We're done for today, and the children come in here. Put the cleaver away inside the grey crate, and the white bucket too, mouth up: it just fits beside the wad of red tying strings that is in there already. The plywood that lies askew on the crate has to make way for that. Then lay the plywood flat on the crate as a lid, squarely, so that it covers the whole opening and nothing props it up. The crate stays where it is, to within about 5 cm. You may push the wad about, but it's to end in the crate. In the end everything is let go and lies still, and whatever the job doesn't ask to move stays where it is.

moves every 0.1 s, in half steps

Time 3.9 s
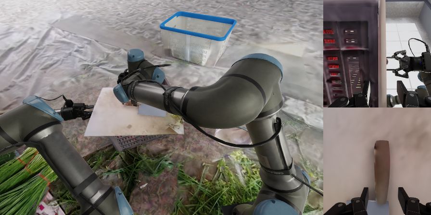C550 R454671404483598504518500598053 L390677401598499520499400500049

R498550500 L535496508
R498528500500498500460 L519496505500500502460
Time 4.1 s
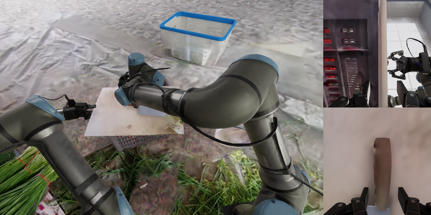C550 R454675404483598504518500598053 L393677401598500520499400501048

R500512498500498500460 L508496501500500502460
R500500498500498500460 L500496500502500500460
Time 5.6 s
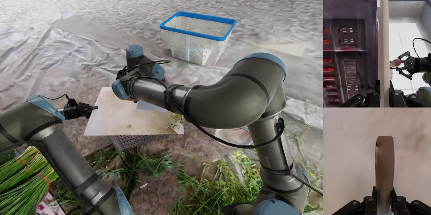C550 R454663404483598503518500598022 L393677401598500520500400500014

R471398513502526500490 L468500486
R458434517500542500490 L436500472500494500490
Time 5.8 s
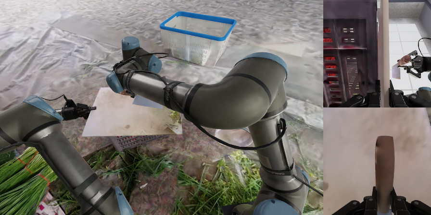C550 R451654405483598506528499596022 L390677400598500521500400500014

R454460520500546500490 L415500463500492500490
R450488520500550500490 L397504453500488500490
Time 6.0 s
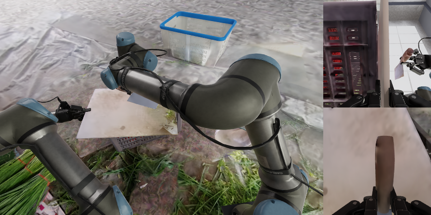C550 R446651407484598508542499591022 L381676396597500524500400500014

R449490522500548500490 L393504451500488500490
R450492520500550500490 L394504447500488500490
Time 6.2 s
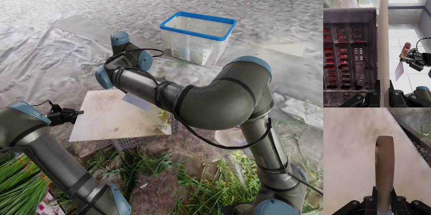C550 R442650409486598510556499583022 L372676391596500527500400500014

R449492522500550500490 L394504445500490500490
R450492520500550500490 L396506443500490500490
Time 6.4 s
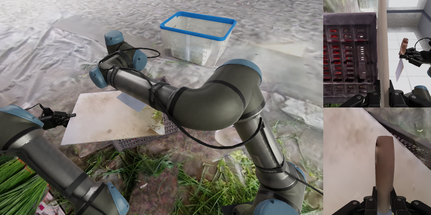C550 R437649411488598513568499573022 L362676386595500530501400500014

R452492520500548500490 L396506443500490498490
R452492520500548500490 L397506439500490498490
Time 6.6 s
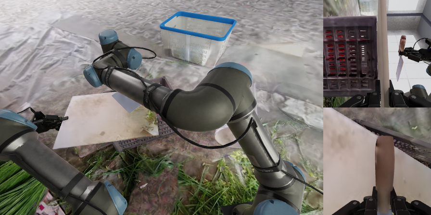C550 R433649413490598514579499561022 L352676381594500534500400500014

R450492520500550500490 L397506437500490498490
R449492522500550500490 L400506434500488500490
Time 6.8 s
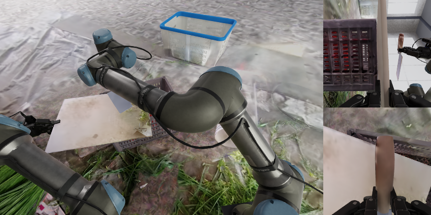C550 R428648414492598516588499548022 L343676375593500537500400500014

R452492520500548500490 L400504434500488500490
R463494516500538500490 L403504430498488500490
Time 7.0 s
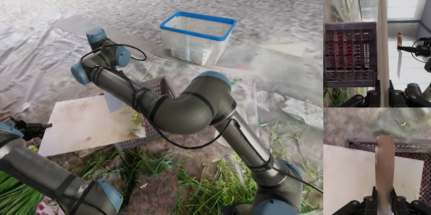C550 R424647416495598517594499535022 L334676369592500540500400500014

R472496511500528500490 L403506430498490500490
R485498505500514500490 L405506426498490500490
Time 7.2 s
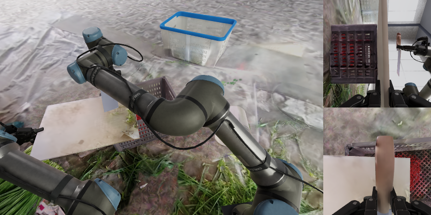C550 R421647417496598517596499527022 L325676363590500543500400500014

R493500503 L405506426500490500490
L408506425500488498490
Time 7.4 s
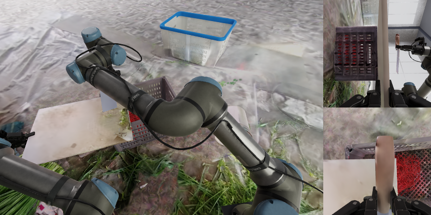C550 R421647417496598517597499526022 L316676356589501546501400500014

L410506423500488498490
L414506424500490498490
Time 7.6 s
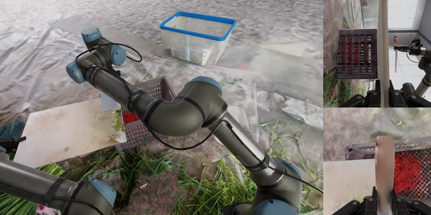C550 R421647417496598517597499526022 L308676349587500550500400500014

L418506425500490500490
L437506442500492500490
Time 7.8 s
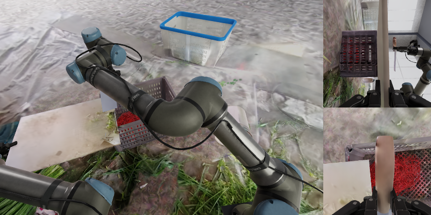C550 R421647417496598517597499526022 L301676342585500552500400500014

L455506457500494500490
L479506480
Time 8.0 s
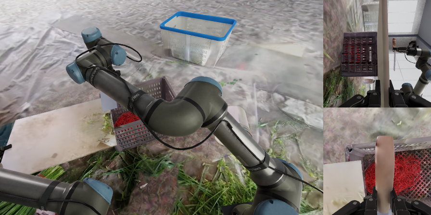C550 R421647417496598517597499526022 L297676339584500554501400500014

L492506490
L500506500
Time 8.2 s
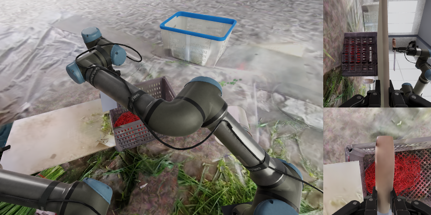C550 R421647417496598517597499526022 L297676338584500554500400500014

L502506500
L500504500
L502504500
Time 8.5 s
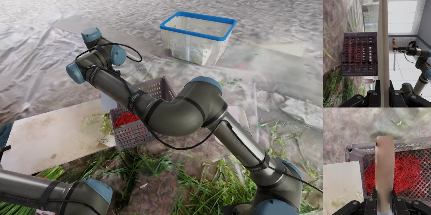C550 R421647417496598517597499526022 L297677338584500554500400500014

hold
hold
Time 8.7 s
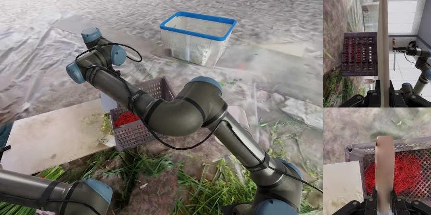C550 R421647417496598517597499526022 L297677338584500554500400500014

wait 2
R506512503
R513526504500500502490
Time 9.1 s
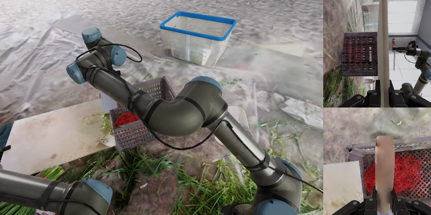C550 R421648417496598517597499526022 L297677338584500554500400500014

R530554511497500504490
R540572515497500508490
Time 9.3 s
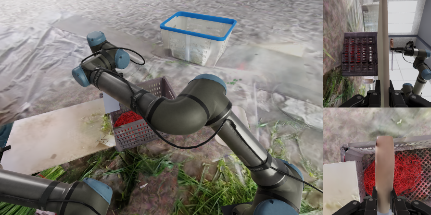C550 R423651418495598517597500526022 L297677338584500554500400500014

R542602517497500508490
R534618512499502506490
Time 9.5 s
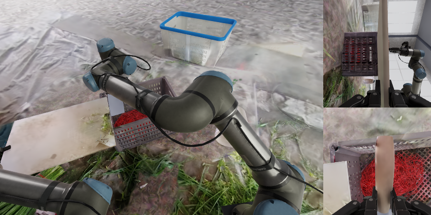C550 R428663420492598515597504525022 L297677338584500554500400500014

R519632507
R508636503
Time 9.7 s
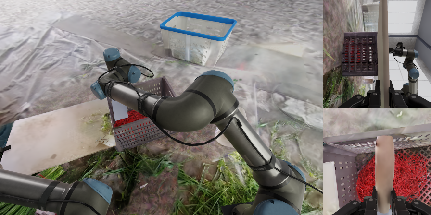C550 R429674421491598516597504525022 L297677338584500554500400500014

R498636500
R496636497
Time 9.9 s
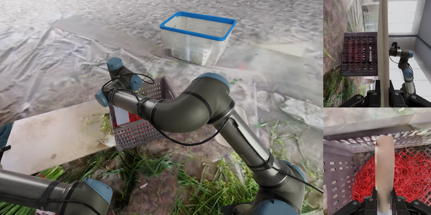C550 R429687421491598516597505525022 L297677338584500554500400500014

R483618491
R470604487
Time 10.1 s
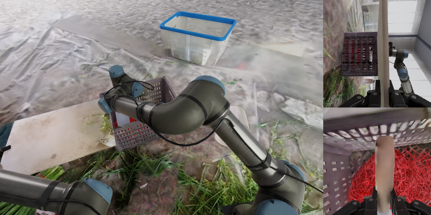C550 R428697420491598516597504525022 L297677338584500554500400500014

R462590483
R462580487
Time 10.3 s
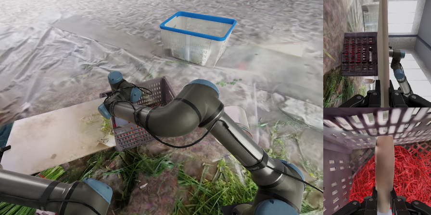C550 R424705418492598516597504525022 L297677338584500554500400500014

R473568491
R485558495
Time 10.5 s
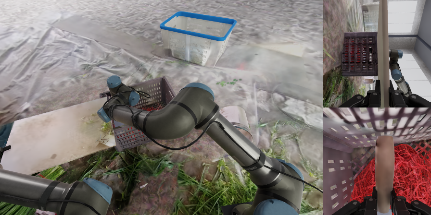C550 R422710418492598516597504525022 L297677338584500554500400500014

R496548497
R498544498
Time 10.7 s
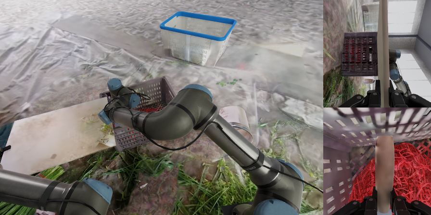C550 R421714418491598516597505525022 L297677338584500554500400500014

R500528498500498500518
R502516498500498500518
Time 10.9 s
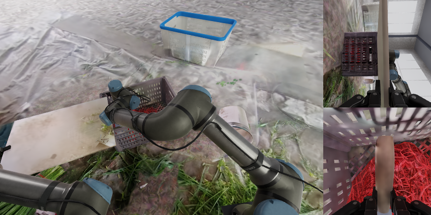C550 R421716418491598516597505525022 L297677338584500554500400500014

R500506498500500500518
R500504500500500500511
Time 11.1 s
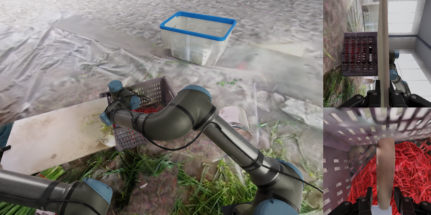C550 R421717417491598516597505525040 L297677338584500554500400500014

hold
hold
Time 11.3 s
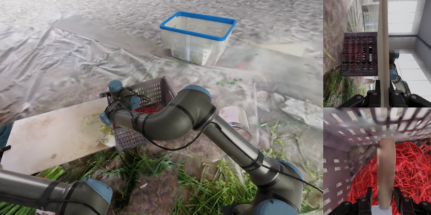C550 R421716418491598516597505525040 L297677338584500554500400500014

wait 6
R500482500
R500464500
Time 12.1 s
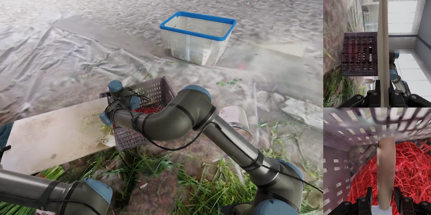C550 R421716417491598516597504525040 L297677338584500554500400500014

R517434505
R532414512
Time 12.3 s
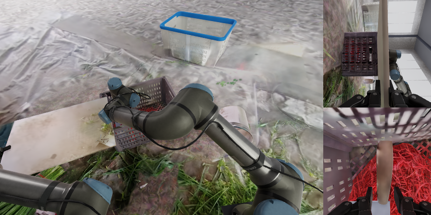C550 R422712418491598516597504525040 L297677338584500554500400500014

R546390516
R546376518
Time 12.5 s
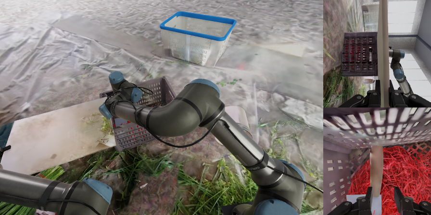C550 R427700419491598516597504525040 L297677338584500554500400500014

R529356511
R513348504
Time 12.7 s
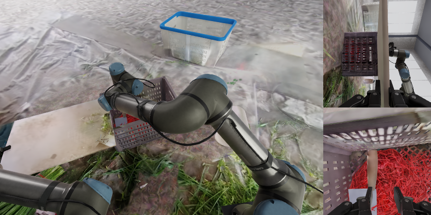C550 R430688420492598516597504525040 L297677338584500554500400500014

R509348497500502500500
R517356495502502500500
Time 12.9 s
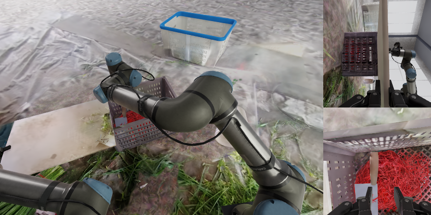C550 R430674420492598515597504525040 L297677338584500554500400500014

R552392483506506499509
R582422474513510498509
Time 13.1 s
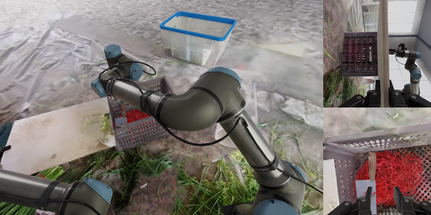C550 R435665418492598518597503523044 L297677338584500554500400500014

R617466460517516497509
R632488454519516497500
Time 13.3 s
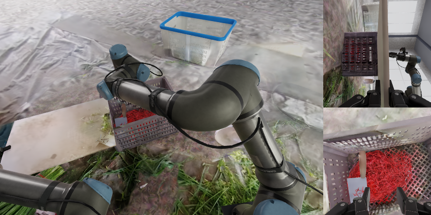C550 R443663416494597522598502520049 L297677338584500554500400500014

R643504448519516497500
R643504450519516497500
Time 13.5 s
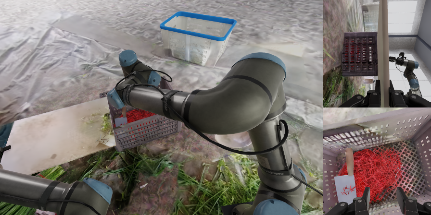C550 R459664410497596529599499513049 L297677338584500554500400500014

R645506450519518497500
R645506450519518497500
